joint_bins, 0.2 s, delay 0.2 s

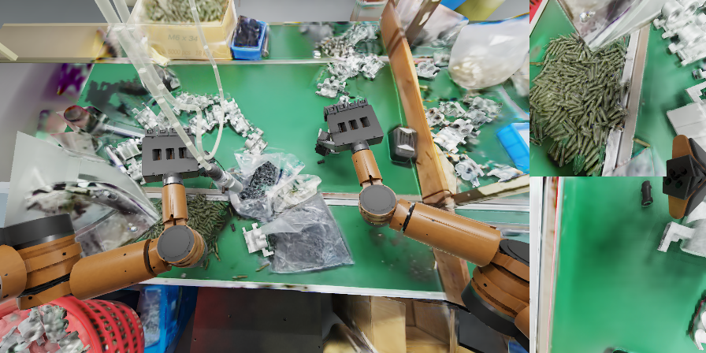R joints 134 -79 24 51 -47 -55 -82, 632 -256 37, -1 -3 -100, -87 50 -1, 105, tips -93 -61 159, -143 -170 147, -120 -193 145, -37 -91 43, -19 -109 36. L joints -119 -97 -41 64 -117 88 -79, 517 218 77, -2 8 -100, 61 79 6, 97, tips -94 64 157, -137 165 150, -113 186 147, -37 90 43, -18 109 35. Camera 262 -51 658, 34 4 -94, 3 -100 -3

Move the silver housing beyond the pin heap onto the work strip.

130 130 133 142 136 123 112 179 128 128 128 128 128 128 128 128 128 128 128 128 128 128 128 128 128 128 128 128 128 128 162 128 128 128 128 128 128 128 128 128 128 128 128 128 128 128
